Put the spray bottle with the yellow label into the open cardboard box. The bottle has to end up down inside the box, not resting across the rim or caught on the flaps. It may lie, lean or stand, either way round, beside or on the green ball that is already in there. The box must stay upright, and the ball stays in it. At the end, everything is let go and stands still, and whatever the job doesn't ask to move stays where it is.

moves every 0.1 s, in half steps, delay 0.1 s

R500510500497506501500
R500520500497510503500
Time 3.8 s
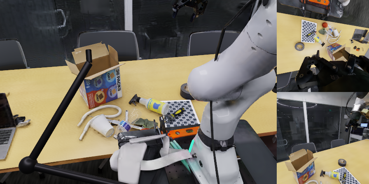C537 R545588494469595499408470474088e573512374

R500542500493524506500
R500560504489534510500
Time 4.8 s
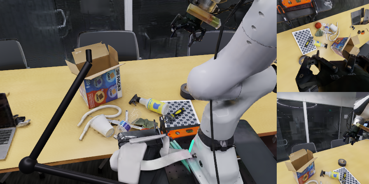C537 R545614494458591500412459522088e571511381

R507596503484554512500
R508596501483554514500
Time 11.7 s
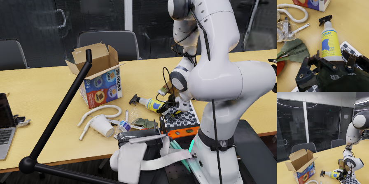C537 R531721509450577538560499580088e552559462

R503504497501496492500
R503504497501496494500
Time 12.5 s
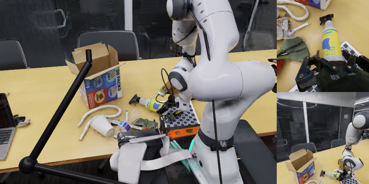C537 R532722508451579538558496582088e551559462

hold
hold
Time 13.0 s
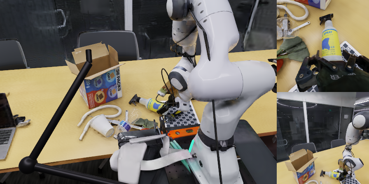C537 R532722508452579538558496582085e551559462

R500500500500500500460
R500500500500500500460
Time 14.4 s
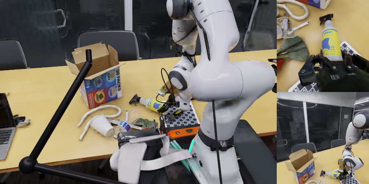C537 R533719508453580537555494583066e551555460

R499334473513458480490
R494328469516454479490
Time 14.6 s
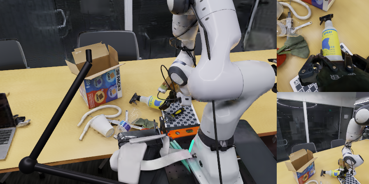C537 R534710508455582535547488588066e551548455

R490330463517452477490
R487332461517450477490
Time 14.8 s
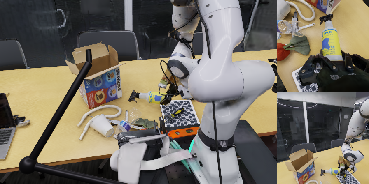C537 R533700507457584533536482592066e550540449

R485332460515450476490
R481332465514450478490
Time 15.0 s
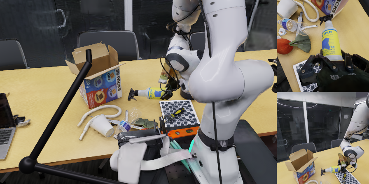C537 R533692506458585532526478594066e550534443

R475332467514452478490
R468332473516454479490
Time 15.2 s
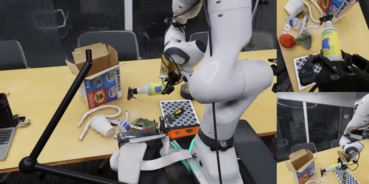C537 R531679505461588529508472596066e552525433

R463334475516456479490
R455338478514456478490
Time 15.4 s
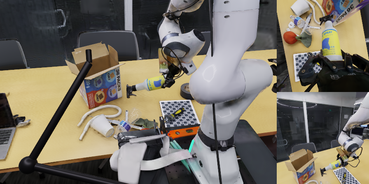C537 R530671505463589528498469595066e553521426

R450342480514456478490
R444348484514456478490
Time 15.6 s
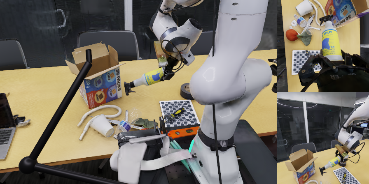C537 R525658506466590527481465592066e556516416

R442354487514456478490
R437360494515456476490
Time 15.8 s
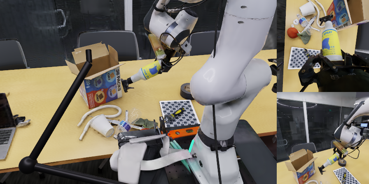C537 R521650507468591527471463588066e558514410

R434370497512456477490
R432382505509458475490
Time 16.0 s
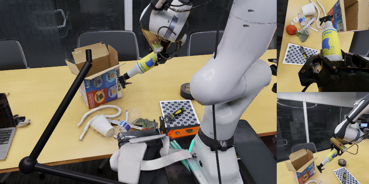C537 R514637509471591529455460580066e561512402

R431388517508458473490
R424396532509458471490
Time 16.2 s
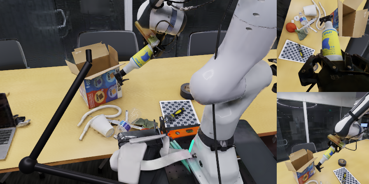C537 R507629510472592529444460573066e561512399

R419404543509460471490
R425422545506464472490
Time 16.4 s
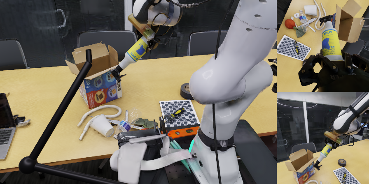C537 R500621512474592530434461564066e561511398

R433440547505468474490
R440456550505472474490
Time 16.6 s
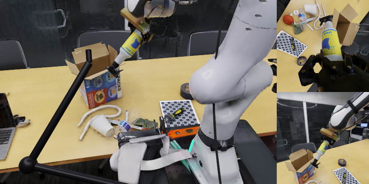C537 R493615515476592531426462556066e560512399

R441466553505474474490
R438470555505474474490
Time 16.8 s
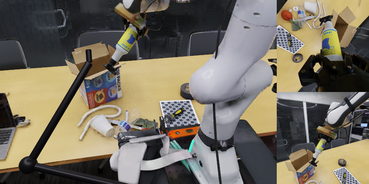C537 R488612518478592532420464549066e558512402

R435470556504474476490
R433474557504474476490
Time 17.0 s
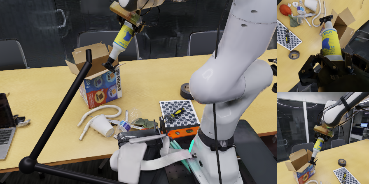C537 R484610521480592533416466543066e556513405

R430476558505472474490
R429478560505472474490
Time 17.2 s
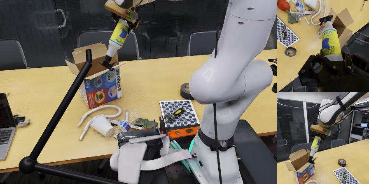C537 R477607525482592534411470535066e554515410

R428484562506470472490
R429486567508470473490
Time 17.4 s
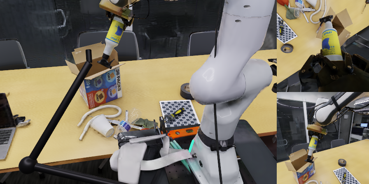C537 R472606528483592534409472530066e552516413

R431490566508470473490
R430494567508470473490
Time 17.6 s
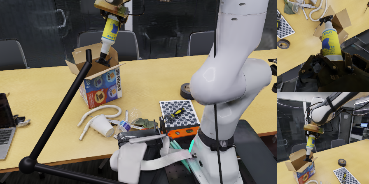C537 R464605532485592536405477520066e548519419

R431498570509468471490
R435500567508470473490
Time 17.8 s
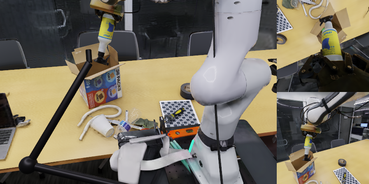C537 R458604536487592537402481511066e544522424

R435506567510470474490
R434510569510470472490
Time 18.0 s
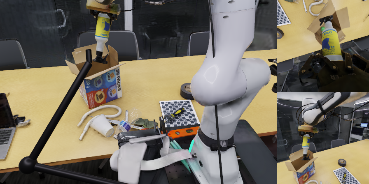C537 R452605540488592538401486503066e541525428

R442510566510472474490
R446516561509476475490
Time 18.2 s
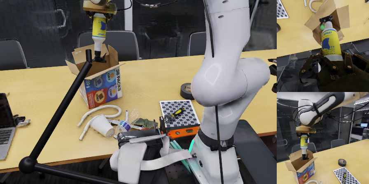C537 R448606542489591539401489497066e538528431

R454518558507482479490
R463518554506486481490
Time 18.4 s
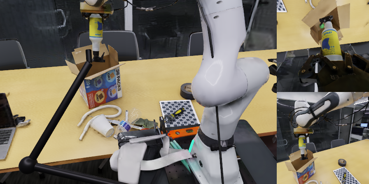C537 R442608546490591541401494489066e533534435

R472516549506490483490
R482512545506492483490
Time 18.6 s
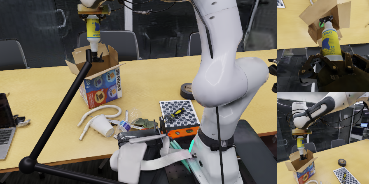C537 R438610548490591541401496485066e530538438

R493506536507494485490
R499504532506496487490
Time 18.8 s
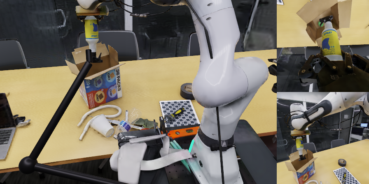C537 R436611549490590541401497483066e529540439

R505502528503498488490
R508504526503500488490
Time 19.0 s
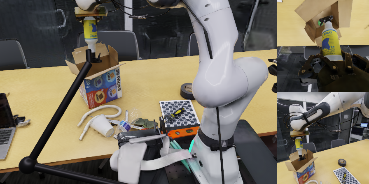C537 R434612551490590542402497482066e527542440

R509504524503500488490
R507506523503502488490
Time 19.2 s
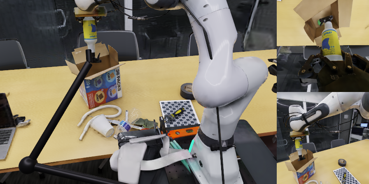C537 R433613552490590542402498481066e526544441

R508506521503502488490
R513502519503502488490
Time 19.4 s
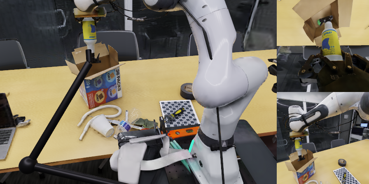C537 R432614552490590542402498481066e526545442

R516498518503502488490
R521494516503502488490
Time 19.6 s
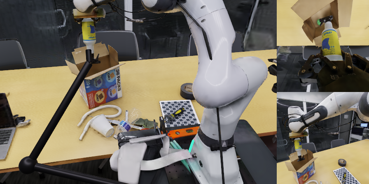C537 R431615552490590542402498481066e525546442

R522492514503502488490
R524492515503502488490
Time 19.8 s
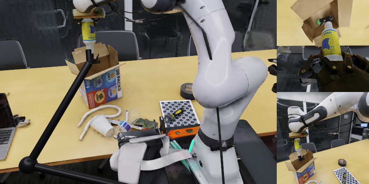C537 R431615553490590542402498481066e525547442

R525492513503502488490
R519494511503502493490
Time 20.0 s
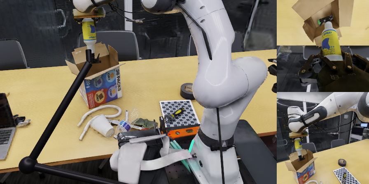C537 R433614553493590543402501481066e525547442

R512496508
R505500502
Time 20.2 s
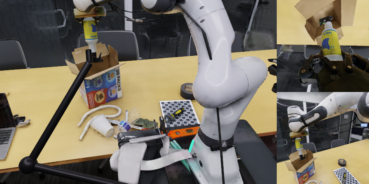C537 R434614554494590543402502482066e524547443

hold
hold
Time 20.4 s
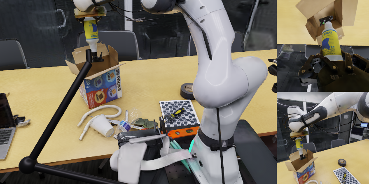C537 R434614554495590543402503482066e524547443

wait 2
R500516500
R500532500
R498560499498500499490
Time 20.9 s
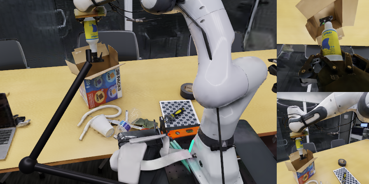C537 R434615554495590543402503482066e524547443

R496582498
R495584498
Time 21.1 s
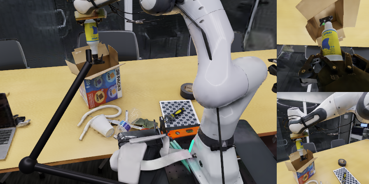C537 R435618554496591542402504481066e524548443

R494590499501498503490
R495592498
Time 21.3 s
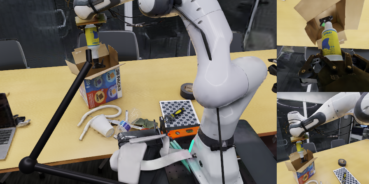C537 R434627554497591541402506481066e523551445

R495594498500498504490
R495596498
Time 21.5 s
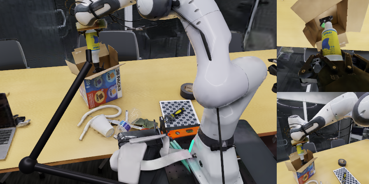C537 R434632554497591541402506480066e522553445

R496596498
R496596498502500505490
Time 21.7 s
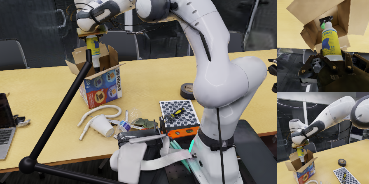C537 R434641554497591540402506480066e521556447

R496596498502500505490
R495596498502500505490
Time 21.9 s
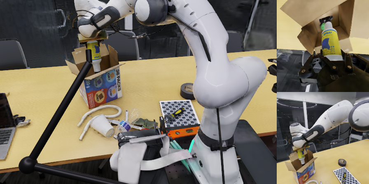C537 R435649554498592540402507479066e520559448

R495596498503500508490
R495596498503502508490
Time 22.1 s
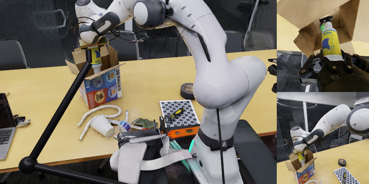C537 R434656554497592540403507479066e519562449

R496590498503502508490
R496576500504502506490
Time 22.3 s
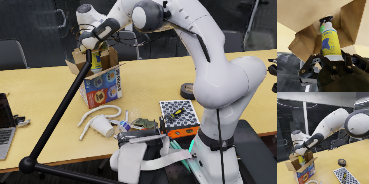C537 R435664553497592540402506479066e518566449

R495562502504502506490
R492550503503502508490
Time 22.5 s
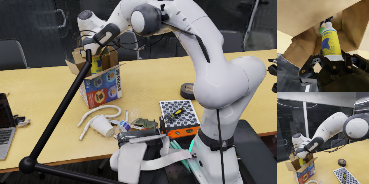C537 R435670553498591540403507479066e517568450

R490538507503502508490
R490532507503502508490
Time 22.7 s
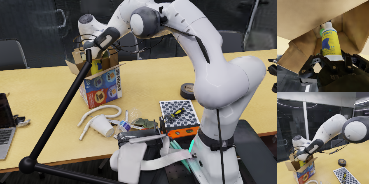C537 R435673552498592540403507479066e517570450

R490526509503502508490
R490522507503502508490
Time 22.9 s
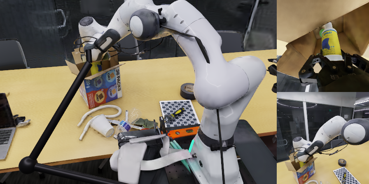C537 R435676553497592540403507479066e516572450

R490516507503502508490
R490516507503502508490
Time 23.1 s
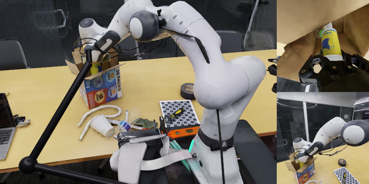C537 R435677553497592540403507479066e516573451

R492516507503502508490
R492518507503502508490
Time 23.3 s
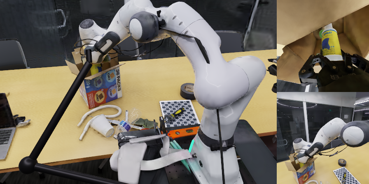C537 R435678553497592540403506478066e516574451

R492516507504502506490
R490510507504502506490
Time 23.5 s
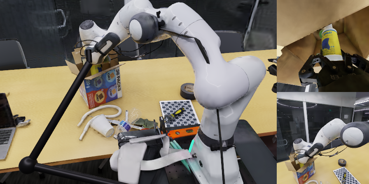C537 R435679553497592540403506478066e516575451

R490504507503502508490
R491500505503502508490
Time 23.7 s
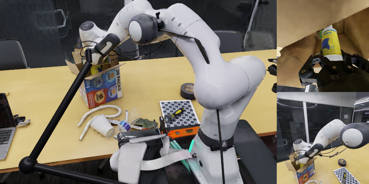C537 R435680553497591540403507478066e515575451

R493498506503502508490
R493500506503502508490
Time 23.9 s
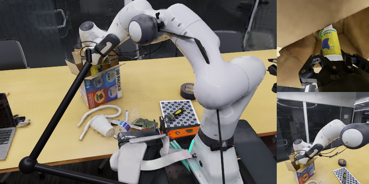C537 R435680553497591541403506478066e515576451

R497502503502502505490
hold
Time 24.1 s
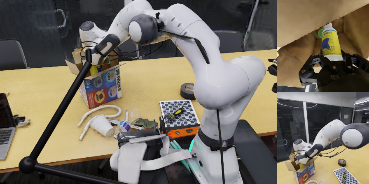C537 R434680553496591541402505479066e515576451

hold
hold
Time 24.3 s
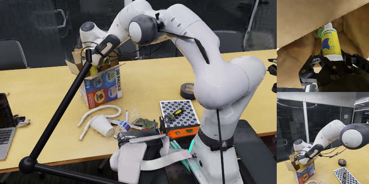C537 R434680554495591542402504479066e515576451

hold
hold
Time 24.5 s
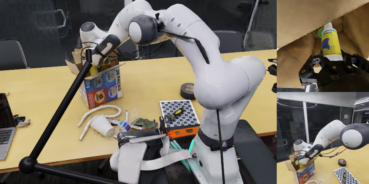C537 R434680554495591542402504479066e515576451

R503500497498500499523
R503500497498500499523
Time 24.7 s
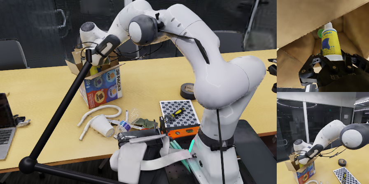C537 R434680554495591542402504479066e515576451

R503500497498500499523
R503500497498500499516
